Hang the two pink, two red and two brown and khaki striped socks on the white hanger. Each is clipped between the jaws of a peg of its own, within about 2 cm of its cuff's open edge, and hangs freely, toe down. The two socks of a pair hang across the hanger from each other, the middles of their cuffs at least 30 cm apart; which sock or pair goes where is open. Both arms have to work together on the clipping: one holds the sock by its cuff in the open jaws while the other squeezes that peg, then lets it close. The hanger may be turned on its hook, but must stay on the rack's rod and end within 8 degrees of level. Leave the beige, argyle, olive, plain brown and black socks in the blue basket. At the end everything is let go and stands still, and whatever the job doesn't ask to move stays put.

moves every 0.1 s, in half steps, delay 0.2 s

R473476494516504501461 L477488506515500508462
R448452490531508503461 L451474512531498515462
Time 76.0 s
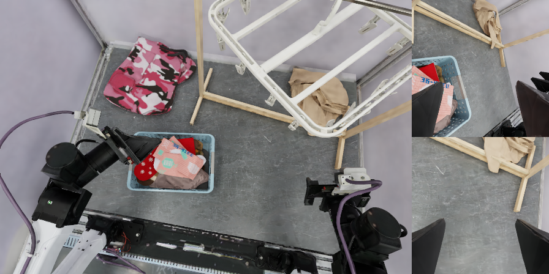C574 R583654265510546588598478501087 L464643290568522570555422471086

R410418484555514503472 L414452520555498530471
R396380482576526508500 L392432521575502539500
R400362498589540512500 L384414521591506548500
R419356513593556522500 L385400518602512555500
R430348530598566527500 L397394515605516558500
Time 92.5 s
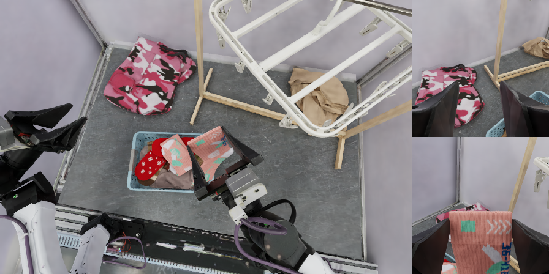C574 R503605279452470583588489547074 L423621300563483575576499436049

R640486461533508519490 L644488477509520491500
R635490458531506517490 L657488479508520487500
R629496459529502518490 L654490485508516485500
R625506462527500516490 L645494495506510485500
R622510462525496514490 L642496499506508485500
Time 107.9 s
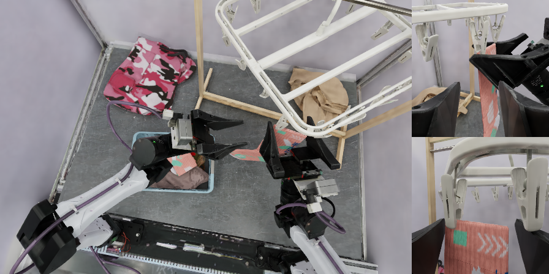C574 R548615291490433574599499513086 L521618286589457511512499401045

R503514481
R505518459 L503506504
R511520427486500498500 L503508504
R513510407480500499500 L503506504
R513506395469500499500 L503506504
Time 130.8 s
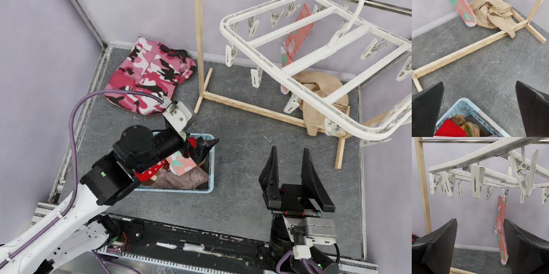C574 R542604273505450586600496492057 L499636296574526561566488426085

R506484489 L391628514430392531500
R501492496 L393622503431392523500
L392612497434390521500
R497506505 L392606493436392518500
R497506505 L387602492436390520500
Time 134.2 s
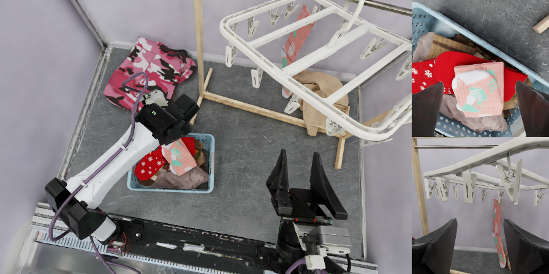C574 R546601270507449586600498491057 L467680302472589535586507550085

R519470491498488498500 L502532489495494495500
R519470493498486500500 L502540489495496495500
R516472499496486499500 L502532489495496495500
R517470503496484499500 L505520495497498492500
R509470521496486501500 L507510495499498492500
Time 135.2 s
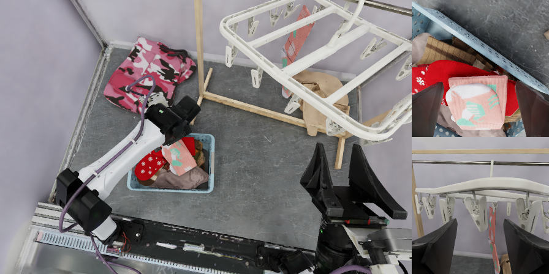C574 R556590273502451587600499496057 L467688303470590531584510553085

R496464525509494505500
R499462504511494506500 L502490502
R503464491511496506500 L502488502
R507460483513498508500 L502488502
R509462482513498506500 L500490502
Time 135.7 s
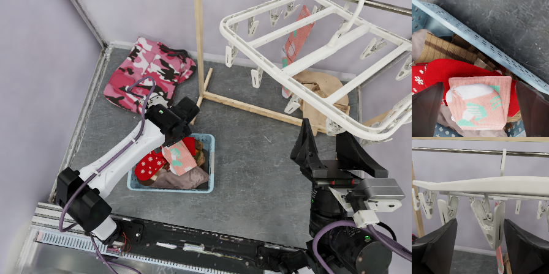C574 R554592284499457590600496500057 L467690301471591528584510554085

R510464484513500506500 L500492502
R510466484511500506500 L500494502
R506472487509500505500
R503486493
hold
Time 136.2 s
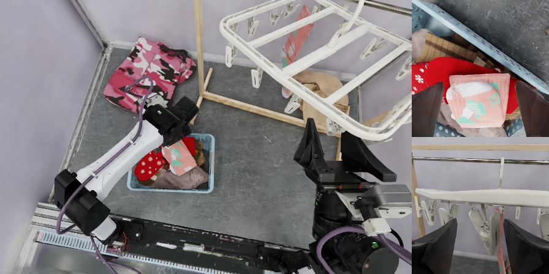C574 R554588282499453588600499500057 L467688302472591530584508554085

R499506504
R499508506
R499508506
R499508506
R499508504
R499506504
R500506502
R500506502
R500504502
R498506502
R501506504500512498494 L498504500499500504500
R503504504502524498494 L496508499499498506500
R505502503502536500495 L494512499497498507500
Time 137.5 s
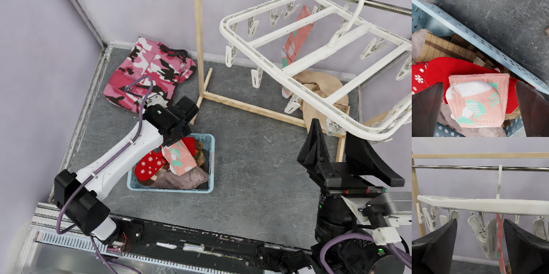C574 R555586281500450587600500500057 L467688302472591530584508554085

R507500503504544499500 L491516497497498507500
R516498499504550499500 L491520497497498507500
R525494494506554501500 L493524495497498507500
R527492492506552501500 L493522497497498507500
R530486483509550503500 L493522497497498507500
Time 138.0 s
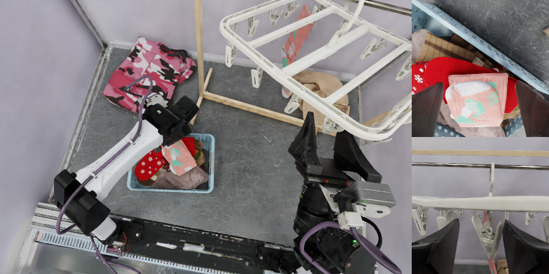C574 R553588284514451586598497483052 L467688302472591530584507554085

R527484479509538503494 L491522497497498507500
R523482478507524505494 L491522497497498507500
R521480476507514505500 L493522497497498507500
R513480480507506505500 L493522495497498507500
R506486485 L495520495497500505500
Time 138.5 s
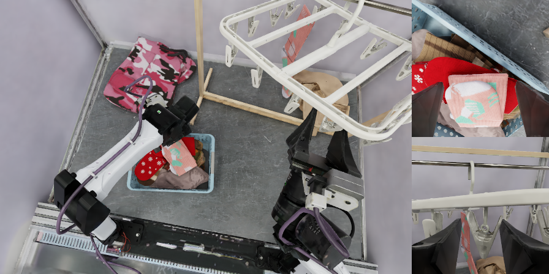C574 R555589285532449580592497461046 L467688302472591530583507555085

R502488488 L495514497
R502490489502500502495 L498506500
R502492489500500500495
R505494491500500500491
R505498495500500500494
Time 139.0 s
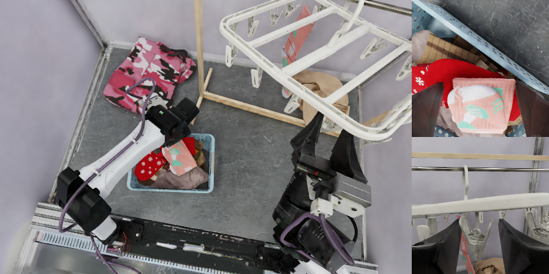C574 R557587283534448578591499459043 L466690301469591529583510555085

R504502499500500498488
R502504502498500498491
R501506504498500498473
R501508504498500498478
R499508506498498498484
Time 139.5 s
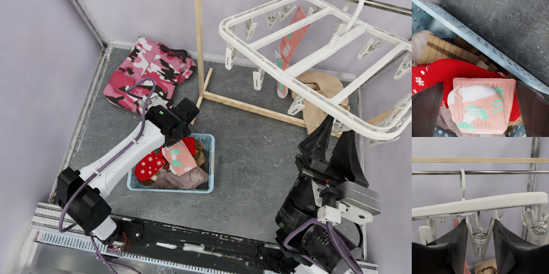C574 R558586281535447577591500459027 L466690301469591529583510555085

R499508506497498496490
R499508506497498496491
R495508507497498496491
R495508505
R497506505
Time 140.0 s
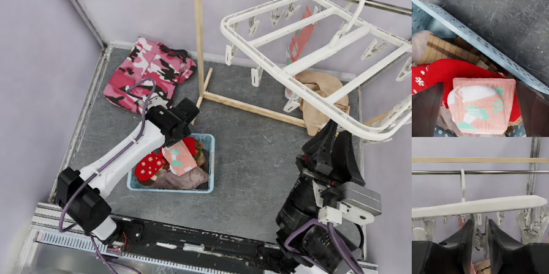C574 R558586281535447577591500459018 L466690301469591529583510555085

R495506505498488498490
R495506507498478498490
R495506505498466498490
R489506508500458498490
R481508509498452498490
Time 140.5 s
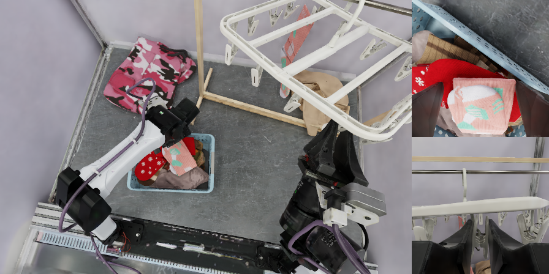C574 R559586281532448579593500462017 L466690301469591529583511555085

R473510510498448498490
R467510511498446500490
R467512509498446500490
R467510509498452500490
R469508507498456500490
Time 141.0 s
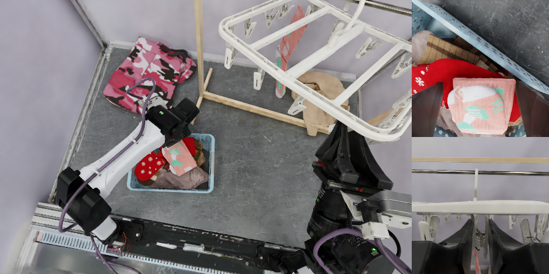C574 R561585281513448584599499484017 L466690301469591529583511555085

R472506504500468500490
R476504502500478502490
R484500501502488502490
R489496498502492502490
R493492497504496501490
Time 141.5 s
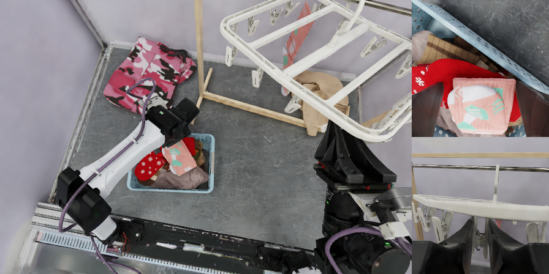C574 R558587283497450586600499503017 L466690301469591529583511555085

R497492496
R499490496
R499490496
R501490496
R501492496
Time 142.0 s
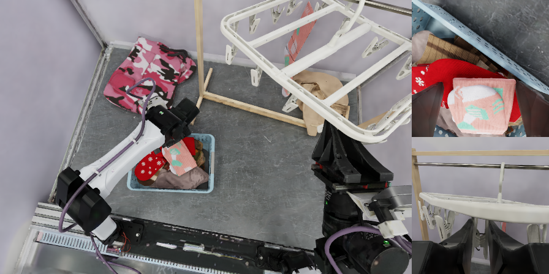C574 R557588283495450587600499505017 L466690301469591529583511555085

R500494498
hold
hold
hold
hold
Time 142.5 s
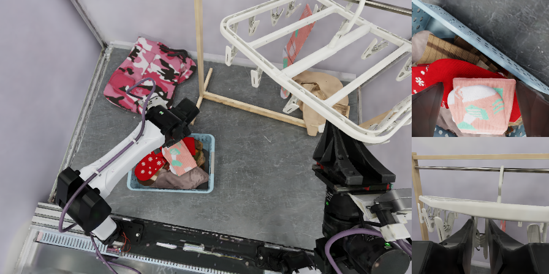C574 R557587282495448585600499505017 L466690301469591529583511555085

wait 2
L502500500504502497500
L504502499506506497500
L502502500506506497500
L502500502506504497500
L503500504504502499477
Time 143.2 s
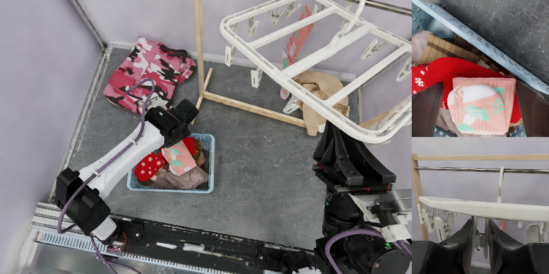C574 R557587282495448585600499505017 L465691301470591529583510554085

L503500504502502500477
L503498504502500500483
L503498504502500500489
L503498504502500500490
L503498504502500500490
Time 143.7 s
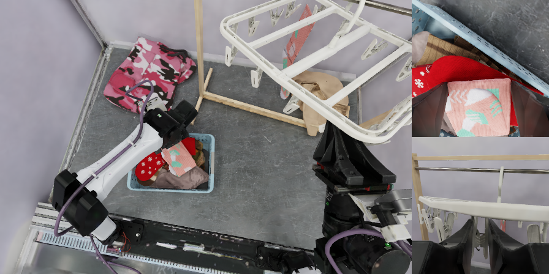C574 R557586282495448585600499505017 L465691301471591530584509554074

L503498504
L503498504
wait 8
L500472502
L500446502
L500418500505500503490
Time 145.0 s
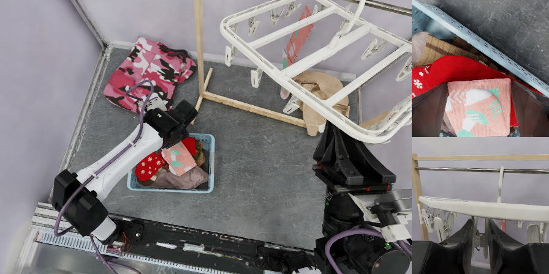C574 R557587282495448585600499505017 L466691301471591531584508554074

L492404491503500508490
L483388484509502517490
L475374484514500522490
L473362484523508527490
L471358482529516528490
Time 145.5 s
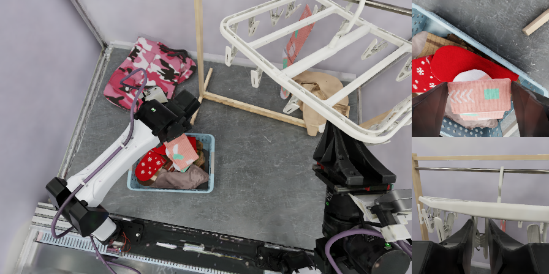C574 R557587282495448585600499505017 L470673304476589539585501552074

L473354482537534527490
L475346482545550525490
L477328483552564522490
L482306487559570517490
L501300494568578507490
